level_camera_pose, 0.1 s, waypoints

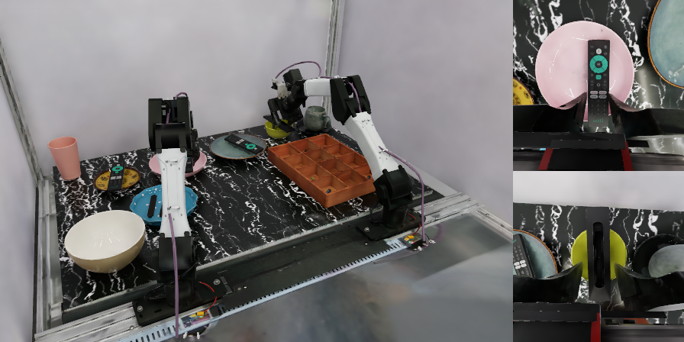R 100 642 1465, -37 69 63, 86 0 51, 65. L -243 660 1189, -10 78 61, 98 -1 18, 44. Camera 705, 0 51 86, 100 0 0
R525660616463569563586500551065 L439665547490578561598499518044

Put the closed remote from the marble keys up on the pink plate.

R525659616463569563586501551028 L439665547490579560598499518057
